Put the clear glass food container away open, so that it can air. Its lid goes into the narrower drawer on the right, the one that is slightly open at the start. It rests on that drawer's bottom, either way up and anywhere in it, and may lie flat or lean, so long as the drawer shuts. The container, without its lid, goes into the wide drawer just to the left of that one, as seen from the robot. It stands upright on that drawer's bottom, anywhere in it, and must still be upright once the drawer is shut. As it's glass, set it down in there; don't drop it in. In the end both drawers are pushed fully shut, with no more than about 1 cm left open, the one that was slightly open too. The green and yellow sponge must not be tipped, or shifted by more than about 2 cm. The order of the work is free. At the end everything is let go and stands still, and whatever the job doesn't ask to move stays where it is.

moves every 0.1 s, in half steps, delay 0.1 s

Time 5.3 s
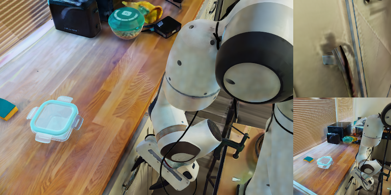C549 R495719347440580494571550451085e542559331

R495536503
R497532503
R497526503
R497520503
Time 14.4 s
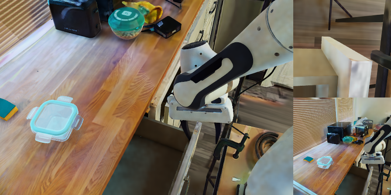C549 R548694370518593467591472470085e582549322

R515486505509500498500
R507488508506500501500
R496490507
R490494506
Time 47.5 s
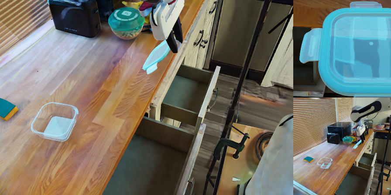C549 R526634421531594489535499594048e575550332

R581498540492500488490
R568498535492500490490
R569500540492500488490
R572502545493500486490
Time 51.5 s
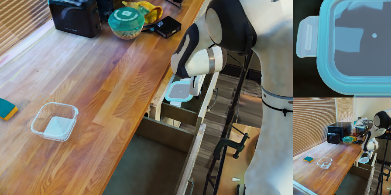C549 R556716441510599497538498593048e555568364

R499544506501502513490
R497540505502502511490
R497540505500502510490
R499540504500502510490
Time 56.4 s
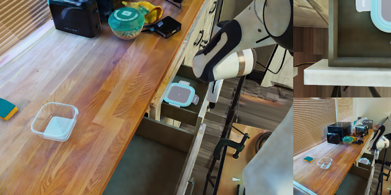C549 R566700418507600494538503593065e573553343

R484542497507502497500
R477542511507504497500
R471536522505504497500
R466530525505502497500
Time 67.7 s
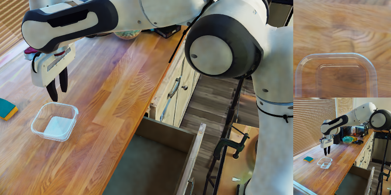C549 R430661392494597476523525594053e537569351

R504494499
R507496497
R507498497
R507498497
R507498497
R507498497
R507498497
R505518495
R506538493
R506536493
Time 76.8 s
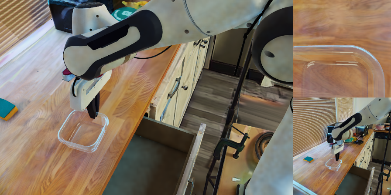C549 R461666374494597475529525592009e557553333

R593492459503502503492
R579490466
R581490465503502503492
R584488463
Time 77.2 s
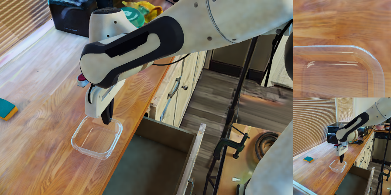C549 R472666369493597476531525592009e565550325

R591490461503502503492
R575490467
R577488466503502503492
R580488462
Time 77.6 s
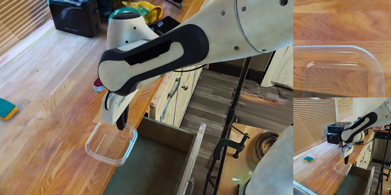C549 R483667364493597476534525591009e574549317

R587488458503502505492
R574488463
R576492459503502505492
R577496456
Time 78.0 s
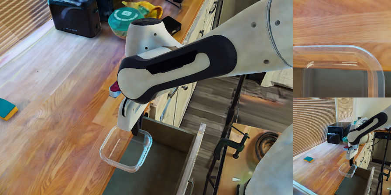C549 R494667359492597477537524590009e583549309

R577500456502502502492
R561526464
R541550472
R525564481
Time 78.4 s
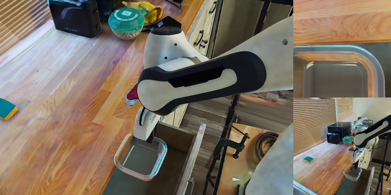C549 R504670354492597477539524589009e590551302

R511580488501496504492
R501588494500494502492
R492598498498494502492
R488580499496494499492
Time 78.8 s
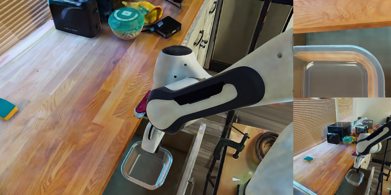C549 R508681352490597480540523589009e589551304

R488584499494494499492
R485588501496494499492
R485598501496494499492
R488582499497494497492
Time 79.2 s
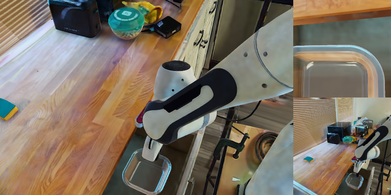C549 R507692353489597479540524589009e579549314

R490588498497494497492
R486590499497494497492
R481592502498492500492
R481574502498492498492
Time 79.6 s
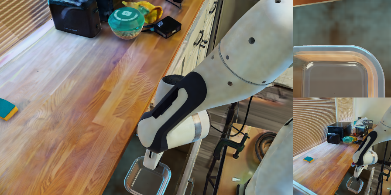C549 R508704352489597479540524588009e567550323

R483572502498492498492
R483564502498494498492
R482558500498494500492
R482552498498492500492
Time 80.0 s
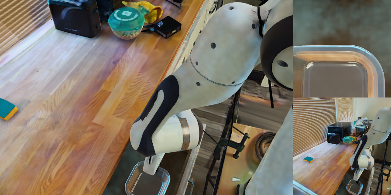C549 R508713353490597479540524588009e556553331

R482546496498492500492
R483540494500492500492
R483534492500492500492
R485532493500492500492
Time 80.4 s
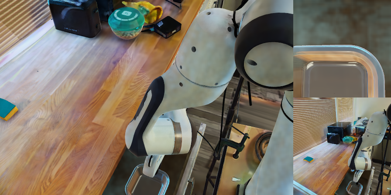C549 R508718353490597479540524588009e549556335

R485530493498492500492
R487530495498494502492
R487526495498494502492
R486522497498494502492
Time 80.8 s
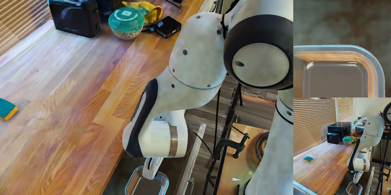C549 R508721353490597479540523589009e546558337

R488518497498494500492
R488514497498494500492
R489510495498494500492
R489510495498494502492
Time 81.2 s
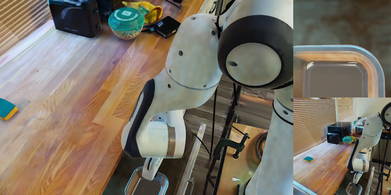C549 R507722353490597478540524589009e545559338

R491510496498494500492
R495508497
R498506500
hold
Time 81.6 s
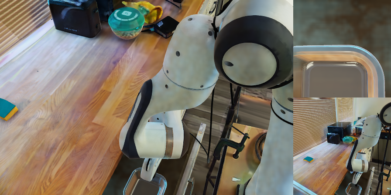C549 R506723352490597478539524589009e544560338

R502504498
R504504499
R504504499
R504504499
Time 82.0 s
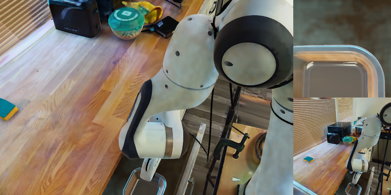C549 R506723352490597478537524589009e543560339

R504504499
R504502499
R504502499
R506502499
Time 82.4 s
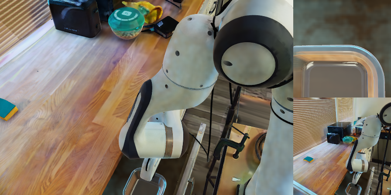C549 R505723353491597477537524590009e543560339

R506502499500500500530
R506502499500500500530
R504502499500500500521
hold
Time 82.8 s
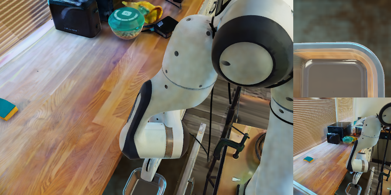C549 R506724352491597477538525589035e543560339

R495494503
R493492503
R493492503
R498454510
R501418515
R515376518501500496500
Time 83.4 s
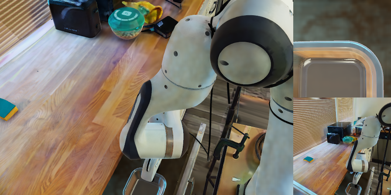C549 R506724353492597477537524590037e545560339

R533342509500502492500
R549322501501502486500
R545360489500502490500
R553364491503502488500
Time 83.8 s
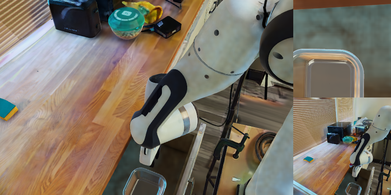C549 R507706359497597477536522591037e561552330

R568380497501500484500
R583384506502500480500
R598410509503502478500
R606436511503502478500
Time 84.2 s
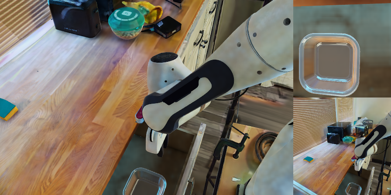C549 R515689359505597478536519591037e579549317

R607460507503502478500
R610478504501502478500
R612488502501502478500
R612490502501502478500
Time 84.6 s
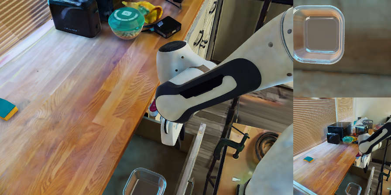C549 R528684361516596478537515592037e587549309

R588490501501502484500
R586496500503502484500
R592502502503500484500
R588504499503500484500
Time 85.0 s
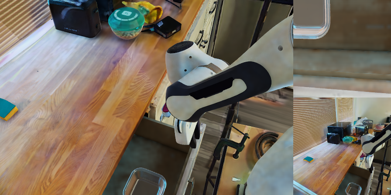C549 R541684363524594478538512592037e589550306

R568530497503500488500
R546554496501500494500
R528558496
R510556502
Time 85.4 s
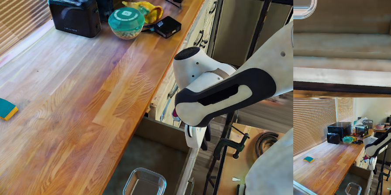C549 R549689363529593479538510592037e588550306

R496548507500502498500
R484536515502502500500
R476526517
R453516527505504505500
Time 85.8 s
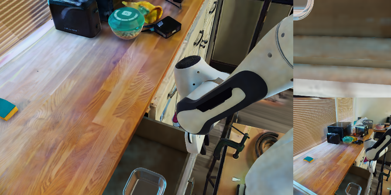C549 R549695363527594479537510592037e584549311

R433510532510504510500
R412508538513504515500
R392506544516504520500
R395506538513504517500
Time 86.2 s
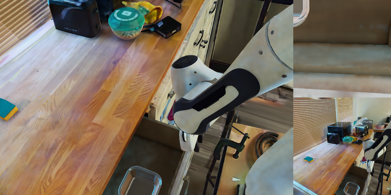C549 R542696367523596484537507593037e581549315

R393504538513506517500
R394506536512506519500
R403508532511506517500
R401508531511506517500
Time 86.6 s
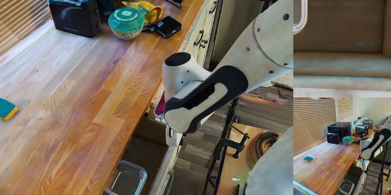C549 R529696373513599491536503593037e578549319

R397506533510506519500
R404506528511506517500
R401506529509504516500
R401504529507504514500
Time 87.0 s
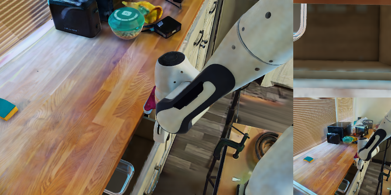C549 R518696378504600498537500593037e573549323

R406504526504504511500
R409504525502506509500
R431506516501506506500
R435506514501506506500
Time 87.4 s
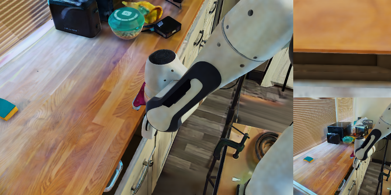C549 R508696382500600501537499593037e569550327

R442506512501504506500
R447506509499506504500
R456506505499506504500
R456506505499506504500
